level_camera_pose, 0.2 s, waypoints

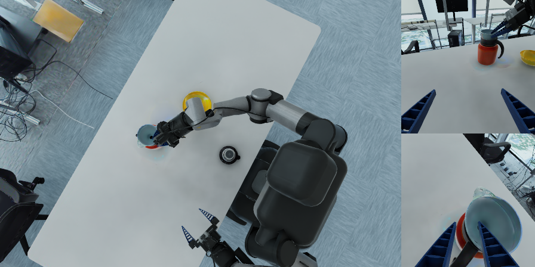R -205 1262 95, -68 65 -35, -58 -18 80, 35. L -40 1238 -250, -68 27 68, 71 1 71, 101. Camera 1453, 0 99 10, 100 0 0
R449815274432565465442482580035 L490810187432527568571501571101

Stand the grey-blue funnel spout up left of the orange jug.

R446818272432565465442482580036
